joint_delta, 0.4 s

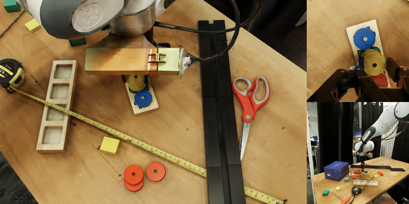R joints -4 30 -5 -104 4 133 -48, 634 -101 53, -3 -2 -100, -61 79 1, 36. Camera 406 -336 568, 35 29 -89, 61 -79 -2

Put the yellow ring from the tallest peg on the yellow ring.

R491493508482509526482464
